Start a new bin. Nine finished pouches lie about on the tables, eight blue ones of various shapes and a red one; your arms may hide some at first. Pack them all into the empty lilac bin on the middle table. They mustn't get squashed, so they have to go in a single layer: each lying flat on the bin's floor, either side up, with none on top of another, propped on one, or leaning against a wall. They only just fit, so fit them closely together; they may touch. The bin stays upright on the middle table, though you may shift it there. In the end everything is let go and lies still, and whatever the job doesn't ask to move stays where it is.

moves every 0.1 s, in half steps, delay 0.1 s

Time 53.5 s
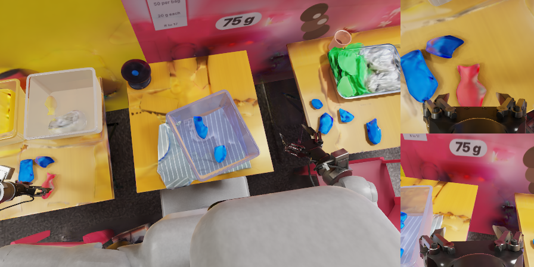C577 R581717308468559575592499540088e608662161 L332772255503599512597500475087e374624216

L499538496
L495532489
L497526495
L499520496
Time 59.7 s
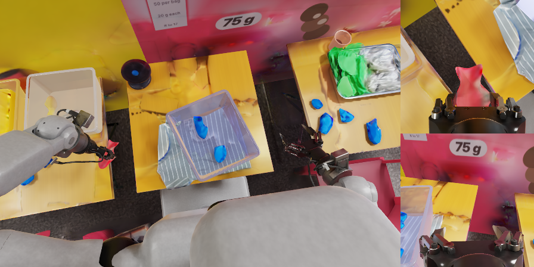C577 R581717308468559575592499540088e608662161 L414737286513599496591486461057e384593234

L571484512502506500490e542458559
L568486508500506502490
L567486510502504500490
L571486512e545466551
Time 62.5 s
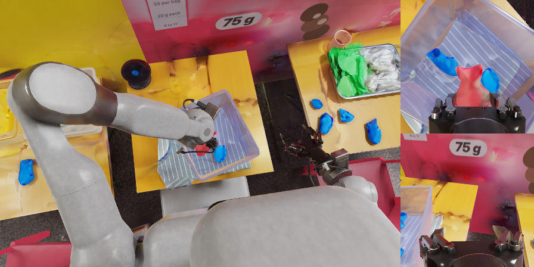C577 R581717308468559575592499540088e608662161 L506737298512599506585493448057e435597289

L502570474
L499570478
L494572485e481590507
L494566489e474596500
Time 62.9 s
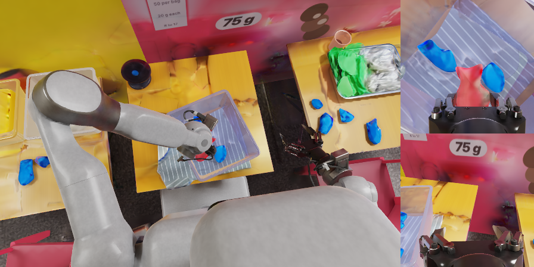C577 R581717308468559575592499540088e608662161 L506750295513599507585493448057e431612292

L499546490
L501534496
L498534500e487548494
L495534495e481552491
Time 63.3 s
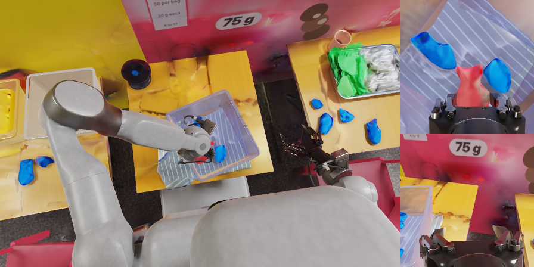C577 R581717308468559575592499540088e608662161 L505760293513599507585493448057e428626292

L497528495
L498520500
L498516500
L498516498e487532492
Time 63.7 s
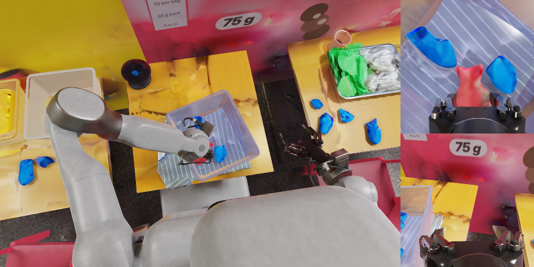C577 R581717308468559575592499540088e608662161 L504765293513599507585493448057e425633291

L498516498e485536490
L499516496
L500512500
L500506502
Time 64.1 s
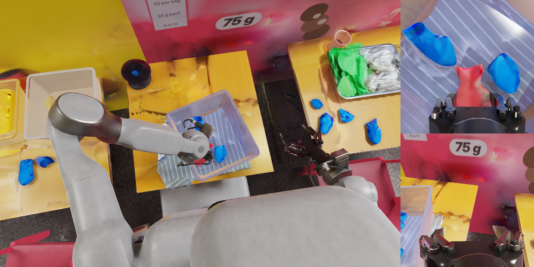C577 R581717308468559575592499540088e608662161 L504769292513599506585493448057e423638290

Le495510495
Le495510495
hold
hold
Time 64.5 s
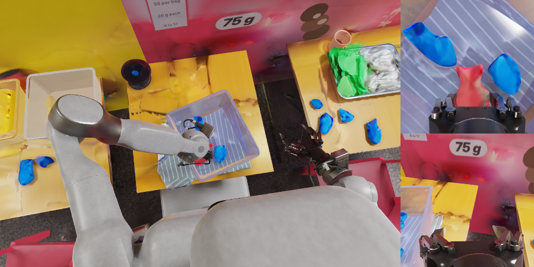C577 R581717308468559575592499540088e608662161 L504769293513599507585493448057e423640289

hold
L498502500502502500516
L498502500502502500516
L499502496500500500512
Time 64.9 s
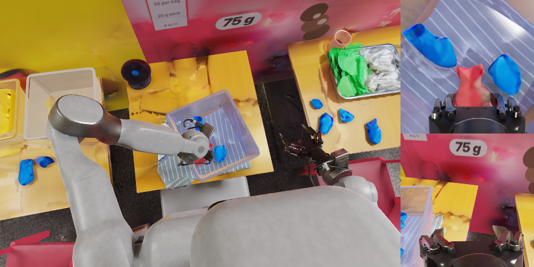C577 R581717308468559575592499540088e608662161 L504769293513599507585493447064e423640289

hold
hold
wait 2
L498478502
L498456502
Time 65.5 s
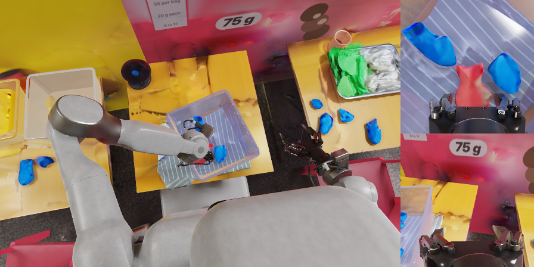C577 R581717308468559575592499540088e608662161 L504769292512599507585493448072e422639289

L498416512502504500500
L497388518502508502500e469434487
L494376529504514503500e472420486
L491380533506518503500
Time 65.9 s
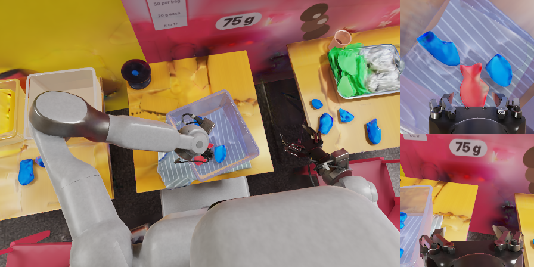C577 R581717308468559575592499540088e608662161 L502752293511599506583494444072e418629287

L477392535505520505500
L467404532503522505500
L442422524503524505500e470406457
L424434519503526505500e499354451
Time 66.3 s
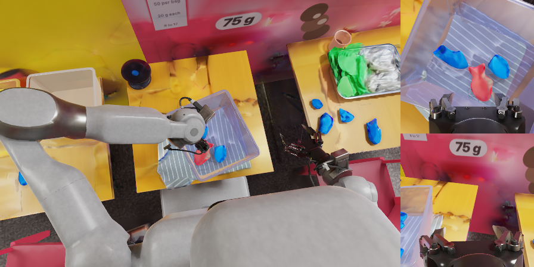C577 R581717308468559575592499540088e608662161 L497734297508600505575498434072e413614283

L416460510501522508500
L414476510503518510500
L424490497499514506500e503430462
L424492497499512506500e500442462
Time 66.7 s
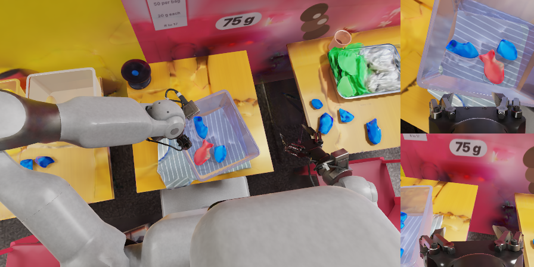C577 R581717308468559575592499540088e608662161 L481725299506600505561500421072e412591274

L424498497499512506500
L428502496497512506500
L429506490497512506500e496472473
L428506494499512506500e505466477
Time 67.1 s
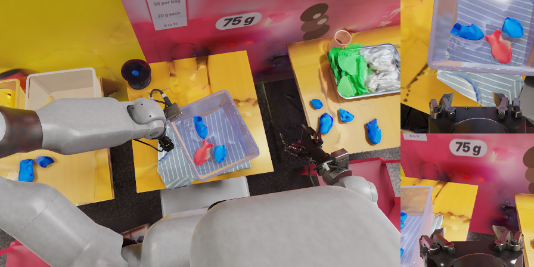C577 R581717308468559575592499540088e608662161 L468725298504600503554501416072e410585267

L426508491497514508500
L429510490497514506500
L428512494499512506500
L428514492497510506500e525470496
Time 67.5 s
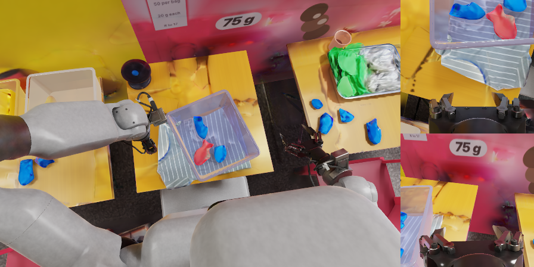C577 R581717308468559575592499540088e608662161 L452728296499600501543501410072e409580263

L431514490497512506500e538464503
L420512492499514510500
L424514491499512508500
L426514491499512506500e516488502
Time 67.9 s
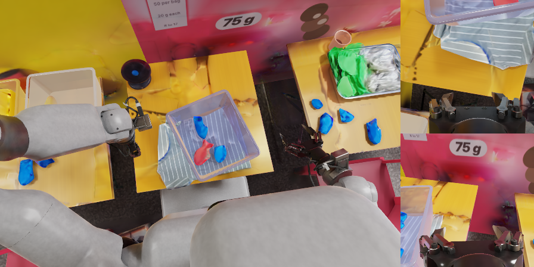C577 R581717308468559575592499540088e608662161 L438732294496600500533502406072e412576262

L427514489497512506500e516490504
L423512491497512510500
L426514493499512508500
L429516490499512506500
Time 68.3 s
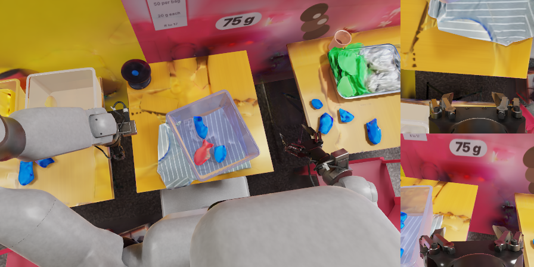C577 R581717308468559575592499540088e608662161 L424735292491600500524502403072e413575262

L427518485497512506500e470516486
L427518487499512506500e462520480
L431518490499512506500
L431518490499512506500
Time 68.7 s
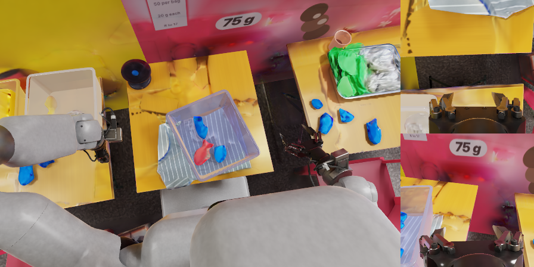C577 R581717308468559575592499540088e608662161 L409738289487599500513502401072e408578260

L429516490499512508500e465520479
L427518487499512508500e456524471
L431518490501510506500
L429518490499512506500
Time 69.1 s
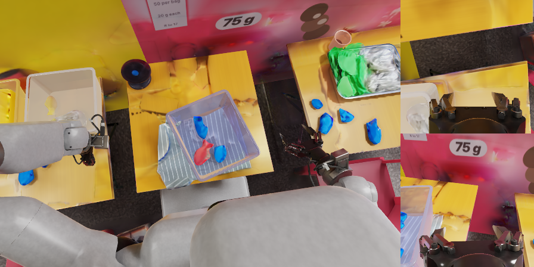C577 R581717308468559575592499540088e608662161 L395742287483598501503502400072e402582257

L429518490499512506500e464524472
L427518489501512506500e455528461
L430518492501510506500
L430518492501512506500
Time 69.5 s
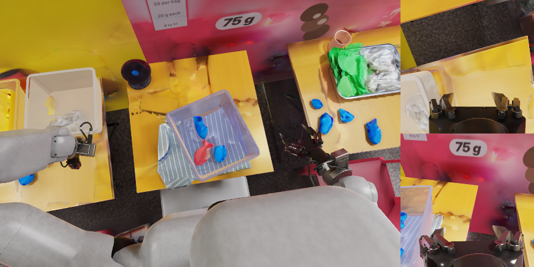C577 R581717308468559575592499540088e608662161 L383745285479598503494502400072e396586253

L431518490501514506500e465528465
L429520488499512506500e456534453
L432520494501510504500
L431516500503512507500
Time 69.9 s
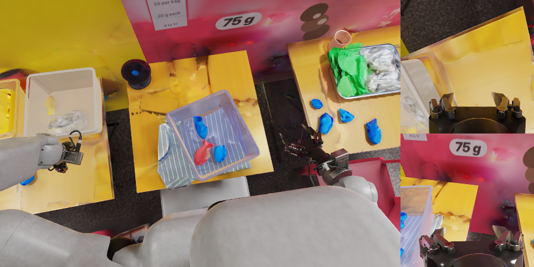C577 R581717308468559575592499540088e608662161 L367750283476597506482501402072e390592246

L428520492501512508500e471532465
L431522490501510506500e464538454
L436522497503508505500
L433520502501512506500
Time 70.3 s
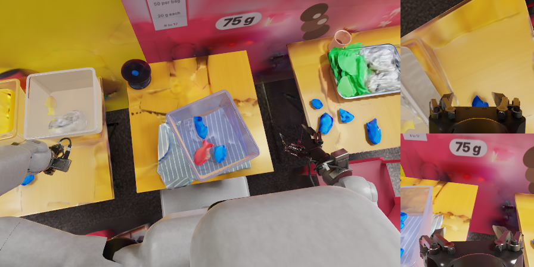C577 R581717308468559575592499540088e608662161 L354755281472596509474501404072e384599241

L431522500501512506500e476542468
L431524500501510506500e470548455
L433528502503508505500
L436526509503510505500
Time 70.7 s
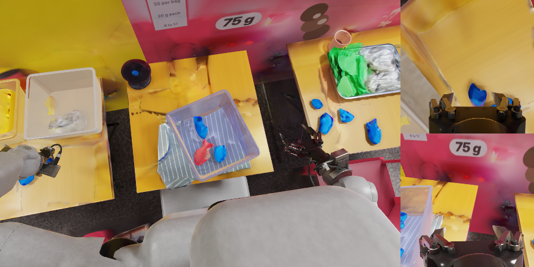C577 R581717308468559575592499540088e608662161 L341760281470595512465501406072e380606236

L457518502499506504500
L469520502e487534480
L475524508502504502500e487538480
L473524506
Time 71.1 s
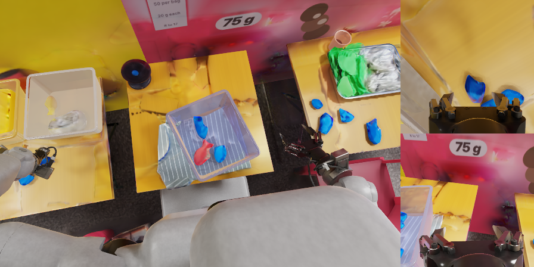C577 R581717308468559575592499540088e608662161 L333765281469594514460500408072e379613236

L479520505500502502500
L483514508
L488510510502504502500
L489510508e500514502
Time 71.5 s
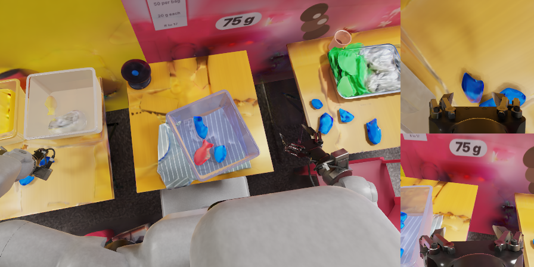C577 R581717308468559575592499540088e608662161 L329769281468594514460500408072e378617237

L487510504
L487508506
L489510505
L493506507
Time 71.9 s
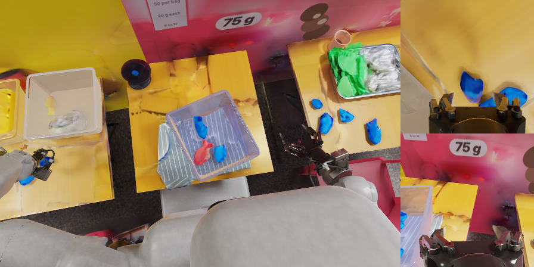C577 R581717308468559575592499540088e608662161 L327771281468593515459500409072e378620237

L497500508
L499498508
L501498508
L501498508
L501498508
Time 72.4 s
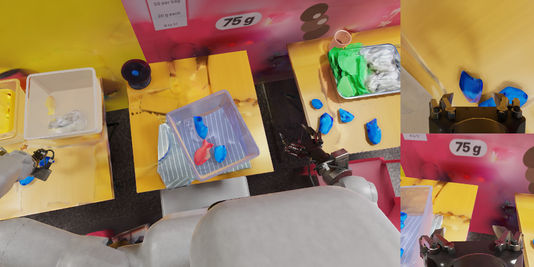C577 R581717308468559575592499540088e608662161 L326772281468593515459500409072e378621238

L499498506
hold
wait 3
L498518502500502500505
L496534501500502500505
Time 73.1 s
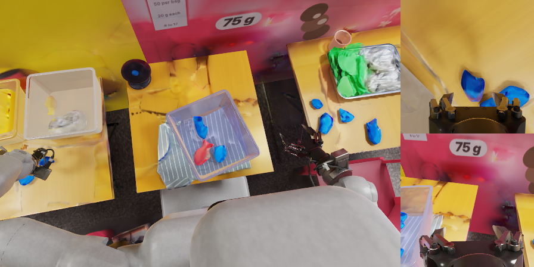C577 R581717308468559575592499540088e608662161 L326772282468593516458501409073e379621239

L494536497
L492530499
L494524501
L496518499
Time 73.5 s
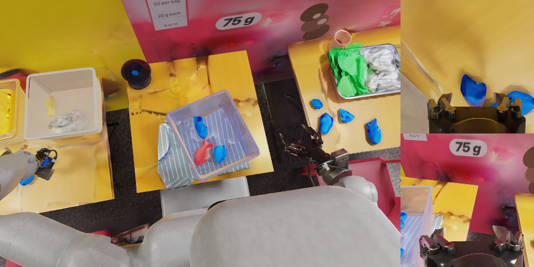C577 R581717308468559575592499540088e608662161 L325778283468593516458501409076e380627243

L496516499
L496514499
L498514502
L498514500
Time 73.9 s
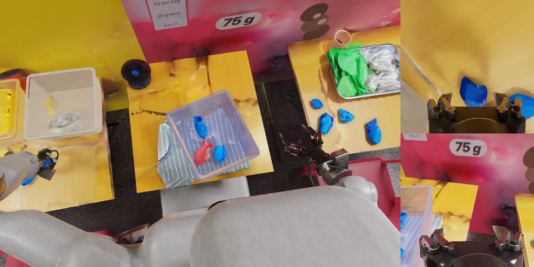C577 R581717308468559575592499540088e608662161 L324782283468593516458501409076e380630244

L498510500
L498504500
hold
hold
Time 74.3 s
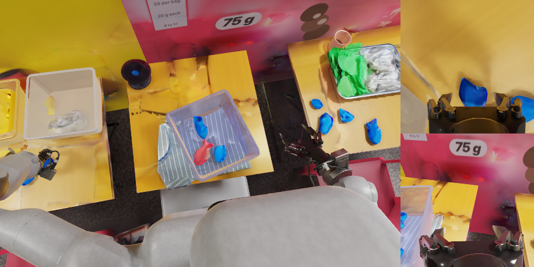C577 R581717308468559575592499540088e608662161 L324783283467593516458500409076e381632245

hold
hold
L500500500500500500460
L500500500500500500460
L500500500500500500460
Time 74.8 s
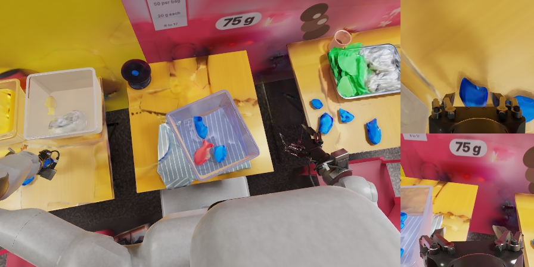C577 R581717308468559575592499540088e608662161 L324783283468593516458500409065e381632245

L500500500500500500477
L500500500500500500482
L500500500500500500482
L500500500500500500482
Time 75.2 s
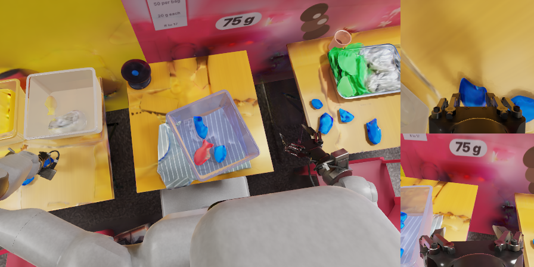C577 R581717308468559575592499540088e608662161 L324783283468593516458500409043e381631245

L500478500
L500458500
L520426501500502500490
L547408499
L579414509502506500490
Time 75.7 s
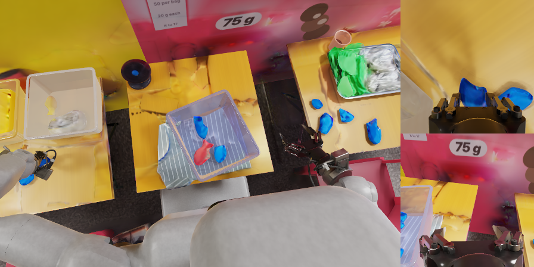C577 R581717308468559575592499540088e608662161 L327773282467593515456499410043e379622240

L599426512502508500490
L570460506e493468450
L526488504e492498469
hold
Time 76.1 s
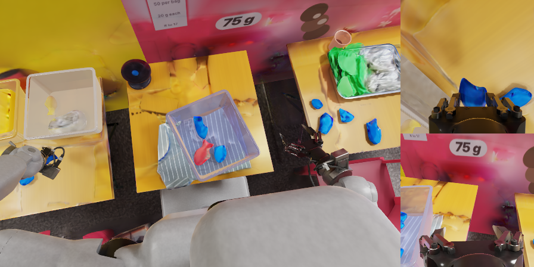C577 R581717308468559575592499540088e608662161 L340761284467593517452499412043e378611230

hold
hold
hold
L526484504498502500490
L551470509498504500490
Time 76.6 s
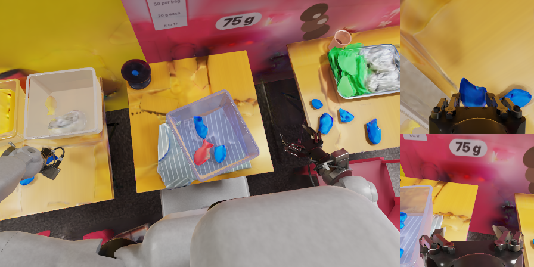C577 R581717308468559575592499540088e608662161 L341761284467593516453499412043e377611229

L564466517500506500490
L566468516500506502490e498490471
L567470514498506502490e496496469
L572472517500504498490
